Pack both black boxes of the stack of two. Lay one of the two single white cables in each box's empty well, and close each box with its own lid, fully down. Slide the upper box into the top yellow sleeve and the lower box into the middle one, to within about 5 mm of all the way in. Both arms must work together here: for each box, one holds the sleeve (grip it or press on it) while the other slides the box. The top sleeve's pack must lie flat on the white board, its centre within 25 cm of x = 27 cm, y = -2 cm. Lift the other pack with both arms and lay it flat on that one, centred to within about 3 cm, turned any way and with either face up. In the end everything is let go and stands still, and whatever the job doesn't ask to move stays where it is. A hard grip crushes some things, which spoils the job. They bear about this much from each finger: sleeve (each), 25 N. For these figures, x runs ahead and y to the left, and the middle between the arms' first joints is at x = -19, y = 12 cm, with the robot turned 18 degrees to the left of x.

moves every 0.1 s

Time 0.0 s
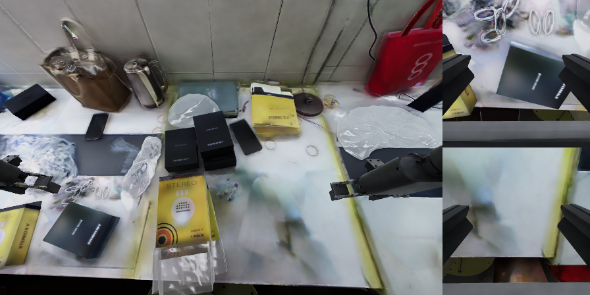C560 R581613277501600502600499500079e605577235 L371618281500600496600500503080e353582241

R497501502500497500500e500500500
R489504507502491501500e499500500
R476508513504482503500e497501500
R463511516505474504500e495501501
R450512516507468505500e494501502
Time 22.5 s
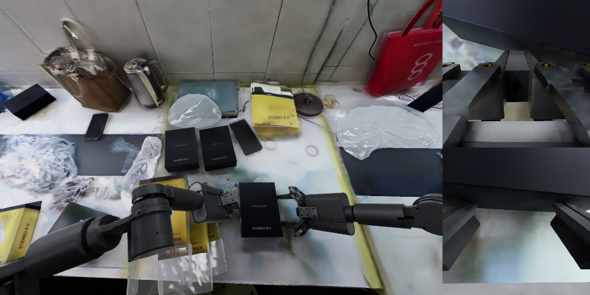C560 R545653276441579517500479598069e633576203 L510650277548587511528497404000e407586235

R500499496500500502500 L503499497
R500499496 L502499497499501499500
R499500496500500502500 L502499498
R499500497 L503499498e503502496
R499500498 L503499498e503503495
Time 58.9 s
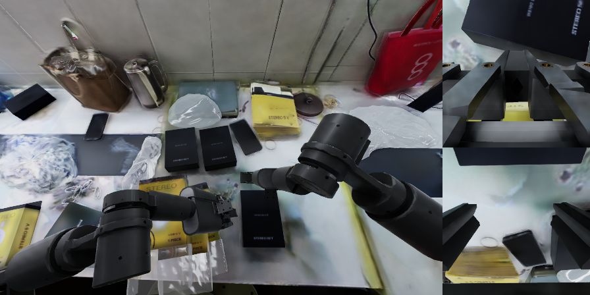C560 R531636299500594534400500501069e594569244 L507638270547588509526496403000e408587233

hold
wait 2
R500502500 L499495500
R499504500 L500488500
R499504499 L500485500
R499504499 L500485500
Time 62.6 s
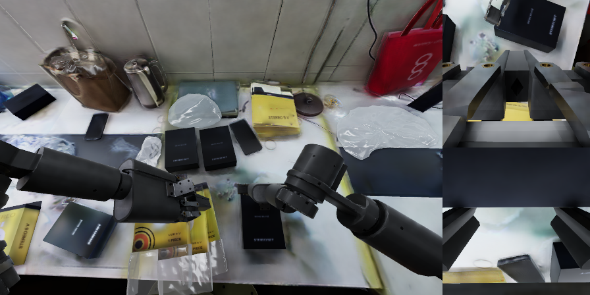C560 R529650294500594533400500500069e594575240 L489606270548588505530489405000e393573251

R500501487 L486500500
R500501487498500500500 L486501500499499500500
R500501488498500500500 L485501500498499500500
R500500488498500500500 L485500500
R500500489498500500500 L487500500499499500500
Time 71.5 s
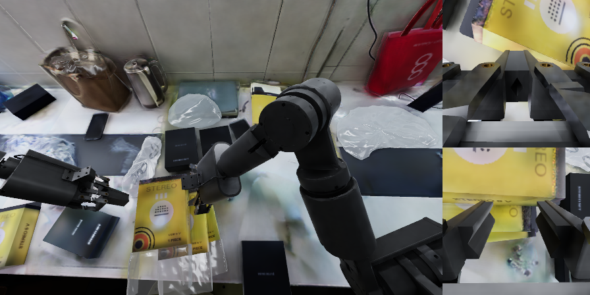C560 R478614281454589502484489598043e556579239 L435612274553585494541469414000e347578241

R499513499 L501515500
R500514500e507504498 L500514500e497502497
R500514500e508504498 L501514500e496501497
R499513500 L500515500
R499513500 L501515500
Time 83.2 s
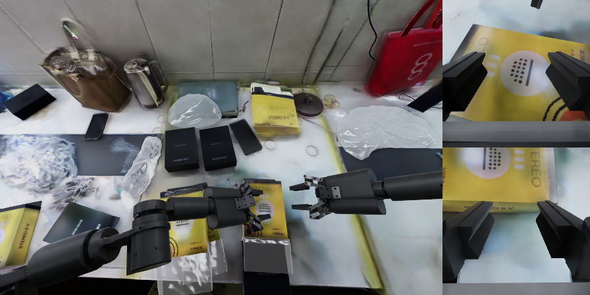C560 R554636282444582511505490599043e614592209 L532638277575564516521500402060e404590231

L498512502500498500500
L498509501
L498505499e504508488
L497505499e504508486
L497507498
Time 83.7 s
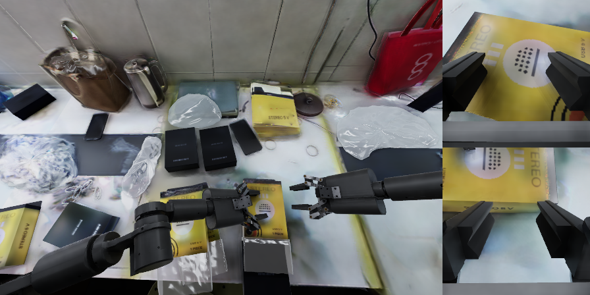C560 R554636282444582511505490599043e614592209 L531641277575564517522500403060e405593228

L496506499
L500503497500503500500
L504501495500506500500
L503501494500504500500
L501500493e502505492
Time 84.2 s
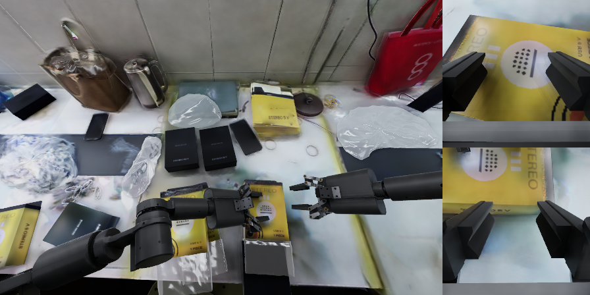C560 R554636282444582511505490599043e614592209 L532641275576563514517501402060e405592229

L500500492e503507488
L499501492
L499501495
L498501498
L496501500
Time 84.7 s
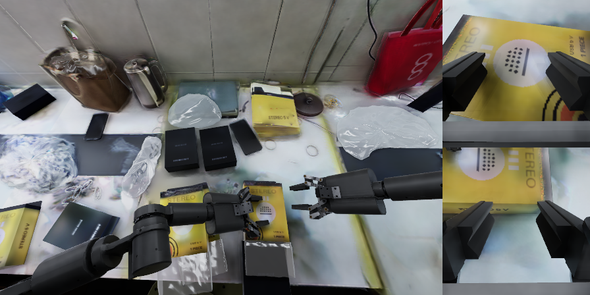C560 R554636282444582511505490599043e614592209 L531641273576563514517500401060e405594225

L495501500
L496501500
L496501500
L496500500
L496500500
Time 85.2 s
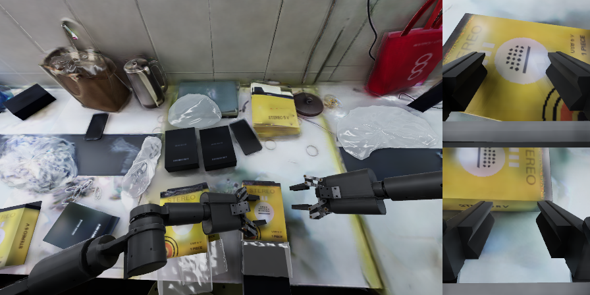C560 R554636282444582511505490599043e614592209 L529641273576563514517501401060e403595225

L496501500e500503495
L496501499e500503494
L498501499
L499501499500499500500
L498500499500497500500
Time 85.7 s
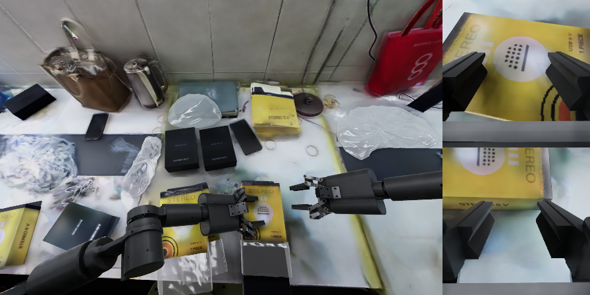C560 R554636282444582511505490599043e614592209 L528641273576563514518500402060e403597223

L498500499
L497501498500498500500
L498501498500497500500
L498501498
L498500499500498500500
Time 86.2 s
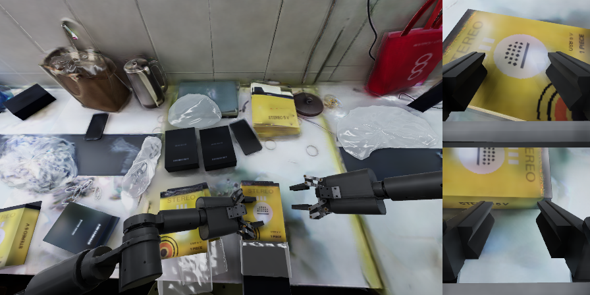C560 R554636282444582511505490599043e614592209 L527641272575563518523500403060e403599220

L498501499500497500500
L498501498500497500500
L498501498500497500500
L498501499
hold
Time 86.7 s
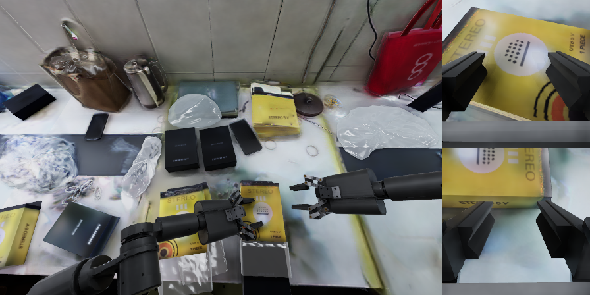C560 R554636282444582511505490599043e614592209 L526641272575563521527500404060e403600217

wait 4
L499502499
L499502503
L499501507
L502500504500504501500
L506500501500507500500
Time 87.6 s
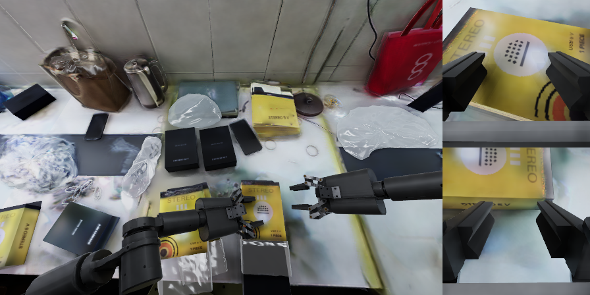C560 R554636282444582511505490599043e614592209 L527642273575563518523500403060e403599219

L503501497500505500500
L500500494
L500500496
L500501496
L500501494
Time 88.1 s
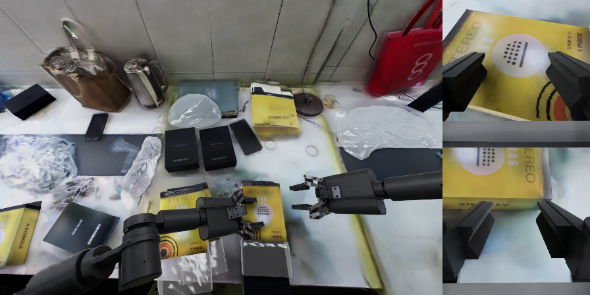C560 R554636282444582511505490599043e614592209 L527641272576563517521501402060e402598220

L500500495
L498501497
L496501499
L495500500
L495501500
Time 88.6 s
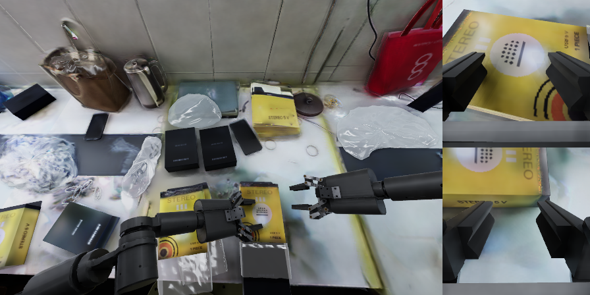C560 R554636282444582511505490599043e614592209 L526641270576563517521500402060e401599219

L496501500
L497500500
L497500500
L498501500
L498501499500499500500e503503493
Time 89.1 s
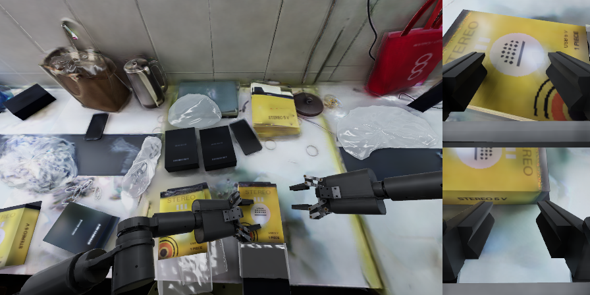C560 R554636282444582511505490599043e614592209 L525642270576563517521500402060e400600219

L498500499500498500500e504504489
L498501498500497500500
L498501498500497500500
L498501498
L498500498500498501500
